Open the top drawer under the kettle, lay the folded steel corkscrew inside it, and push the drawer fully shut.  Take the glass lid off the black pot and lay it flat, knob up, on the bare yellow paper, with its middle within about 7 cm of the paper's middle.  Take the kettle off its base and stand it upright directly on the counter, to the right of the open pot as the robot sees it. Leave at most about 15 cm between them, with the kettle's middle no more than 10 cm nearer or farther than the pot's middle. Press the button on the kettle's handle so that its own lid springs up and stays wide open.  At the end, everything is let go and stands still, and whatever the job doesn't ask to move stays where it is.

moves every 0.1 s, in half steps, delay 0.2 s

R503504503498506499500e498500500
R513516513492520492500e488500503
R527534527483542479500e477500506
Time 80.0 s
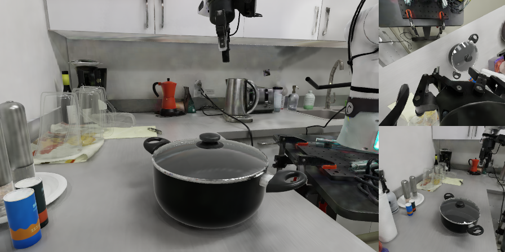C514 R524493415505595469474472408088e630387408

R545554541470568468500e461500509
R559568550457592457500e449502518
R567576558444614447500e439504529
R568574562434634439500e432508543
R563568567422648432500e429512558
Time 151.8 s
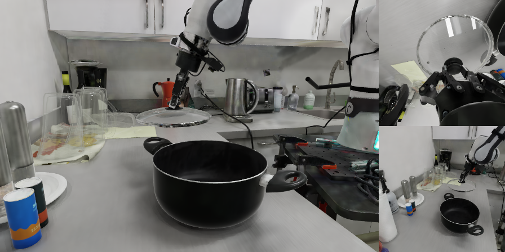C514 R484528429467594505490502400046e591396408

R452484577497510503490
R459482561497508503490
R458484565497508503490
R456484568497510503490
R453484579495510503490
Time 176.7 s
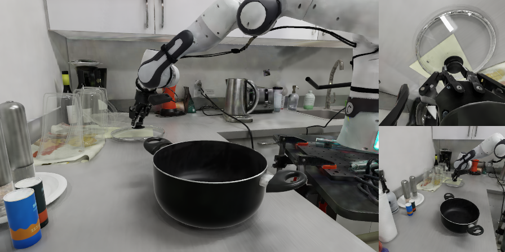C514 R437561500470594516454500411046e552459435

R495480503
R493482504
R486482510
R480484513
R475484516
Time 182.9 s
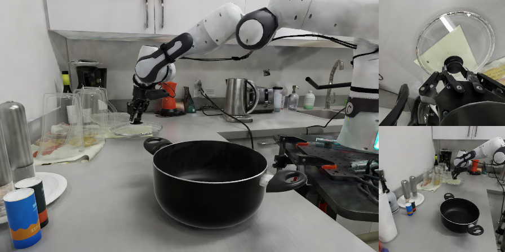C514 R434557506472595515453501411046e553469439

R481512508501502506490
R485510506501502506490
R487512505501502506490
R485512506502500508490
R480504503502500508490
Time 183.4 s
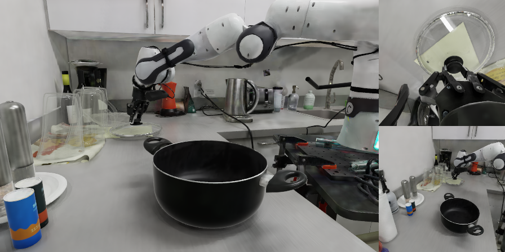C514 R434559508473595515453501412046e554478441

R480502501502498508490
R483502498501498506490
R483502498
R485502495
R485502495
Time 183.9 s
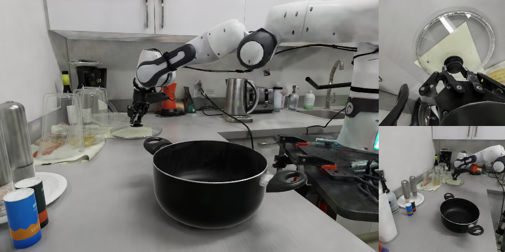C514 R434561509472595516453501412046e556482442

R485502495
R486502495
R489502496
R491502496
R493502497
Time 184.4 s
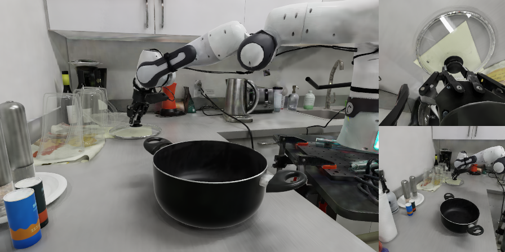C514 R433561509471594516453501411046e556484442

R495502497
R496502499
R498502499
hold
hold
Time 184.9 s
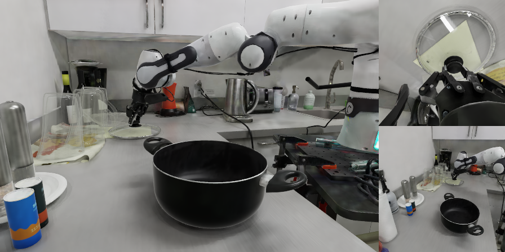C514 R432561509470594517454501411046e556485442

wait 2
R501496498
R503490497
R503488497
R505486497e484422493
R505484495e484410492
R511482493
R517482492e484404492
R520482489
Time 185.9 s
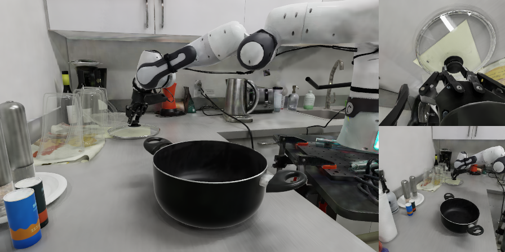C514 R431561509468593517453500412046e556483442

R522480487499498494490
R526480488499498494490
R530478487499498494490
R532476488497498495490
R536474487496498493490
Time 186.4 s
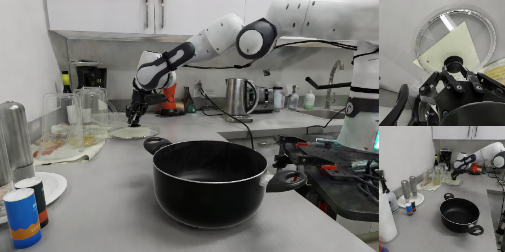C514 R431561508467593518453500412046e554475441

R538474487496498493490
R540470486497498495490
R541468484497498495490
R546466479497498495490
R551462473497498495490
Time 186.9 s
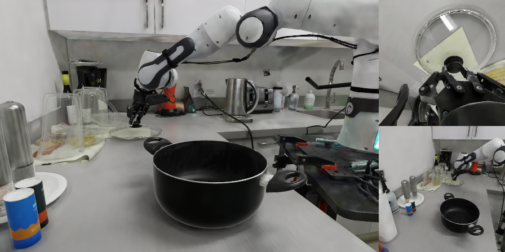C514 R433561506468593518453500412046e553467439

R558458460
R564452448
R573446433
R578440422
R579436424
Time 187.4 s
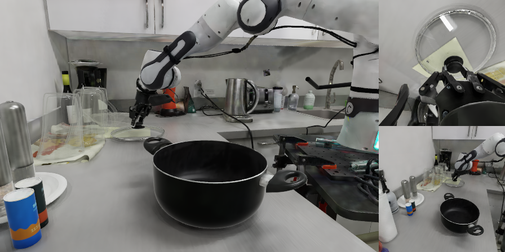C514 R438561499468593517453500412046e553456436

R582436423
R583436425
R582438429
R580444428
R575448427
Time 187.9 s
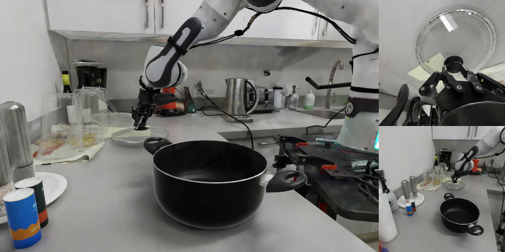C514 R445558483469594515455500411046e554441429

R570452430
R566454431
R562456432
R558458439502506500490
R547456464502506501490
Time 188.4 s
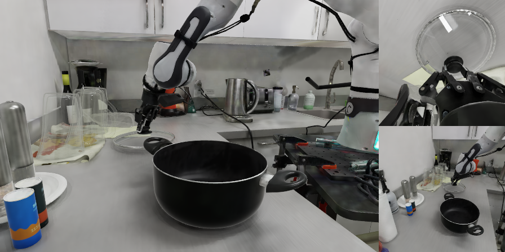C514 R452558465469594515456499410046e556431420

R541466480502506501490
R535474492502506501490
R531478499502506501490
R527480500502506501490
R521478503502506501490
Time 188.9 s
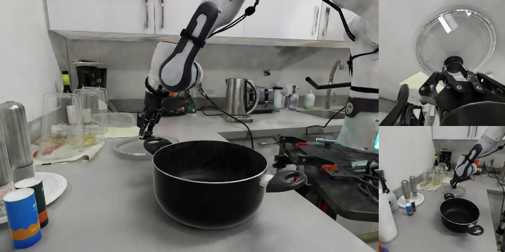C514 R456560453470594515456500410046e557428413

R517474510502506501490
R516478517502506501490
R516482523
R514488525
R514492525
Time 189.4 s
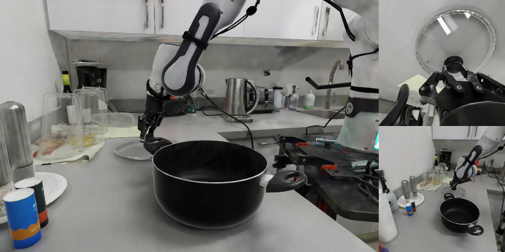C514 R458561449469594515456500410046e557428412

R512498526
R512498526
R512498526
R514498525
R514498525
R514498523501504498525
R512498518501502498525
R511498510501500498525
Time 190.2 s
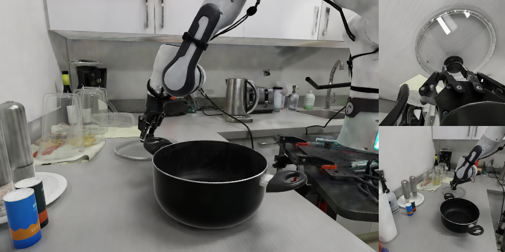C514 R458561451469594516454499411046e557428412

R507496503500498498517
R501496496500496498508
R498494492
R498494492
R499494494
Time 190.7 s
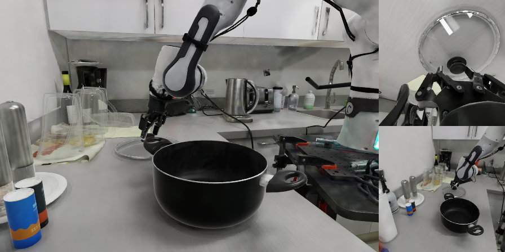C514 R459562453469594517453501412071e557428412

R500494498
R500494500
R500494500
R500496500
hold
hold
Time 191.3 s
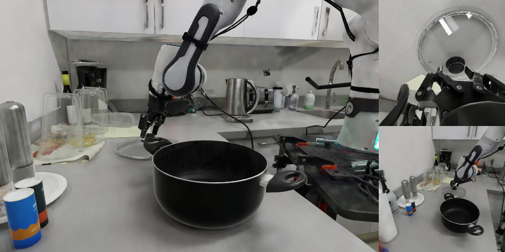C514 R459561452470594516454501411071e557427411

hold
hold
R504474499
R508448498
R502440524501498504500
R498442552503494505500
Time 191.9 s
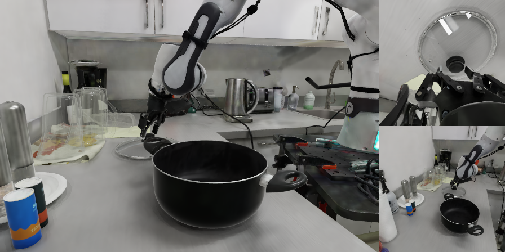C514 R459560453470594516454500411071e557427412

R500458560503492505500
R494480571504490507500
R483494576504490507500
R470502583505488511500
R467504561504490509500
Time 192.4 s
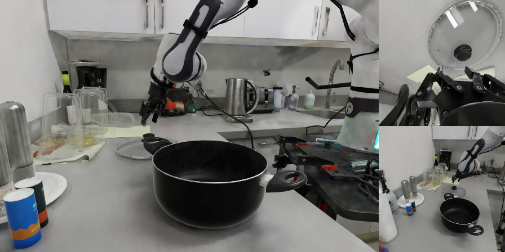C514 R458551462466593516457500410071e561423417

R460510567505490511500
R453514573507490513500
R448518584508488515500
R456520568507492511500
R456524574507492511500
